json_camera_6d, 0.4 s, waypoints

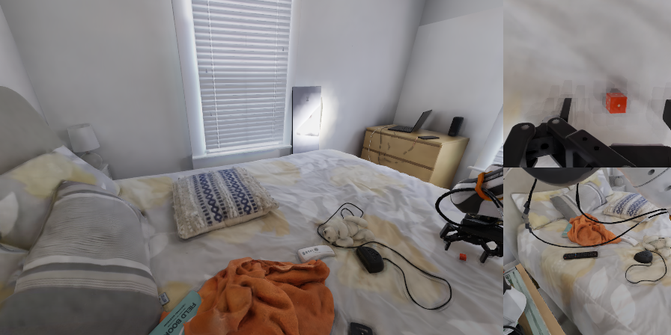R 755 314 718, 1 92 38, -79 -23 57, 88. Camera 600, -2 -92 -38
{"arm": {"position": [0.755, 0.314, 0.718], "rotation": [-0.610, 0.307, -0.730, -0.792, -0.227, 0.566], "gripper": 0.088}}

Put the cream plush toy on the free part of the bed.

{"arm": {"position": [0.735, 0.224, 0.685], "rotation": [-0.656, 0.302, -0.692, -0.755, -0.252, 0.606], "gripper": 0.088}}
